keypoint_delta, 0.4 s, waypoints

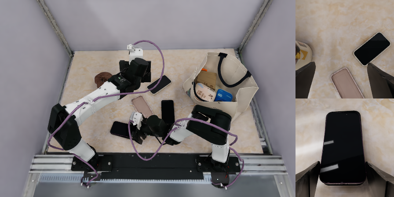R -111 914 324, -89 37 25, 29 5 96, 72. L -79 721 553, 0 48 88, 100 2 -2, 86. Camera 955, -3 87 49, 100 4 0

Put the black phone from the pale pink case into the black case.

R494499500503500508495498488 L500499500505499501496500501
